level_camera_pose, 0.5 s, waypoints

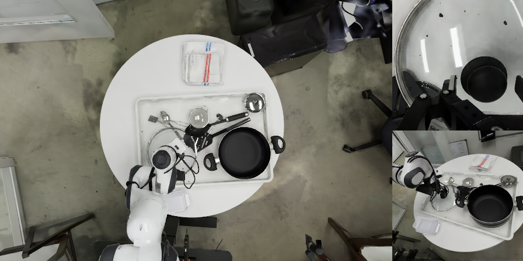R -117 1463 -49, 2 100 3, -100 2 6, 72. Camera 1526, 0 100 4, 100 0 0
R471866238502600503400502506072

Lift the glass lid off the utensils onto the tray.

R471866238503600503400503508072
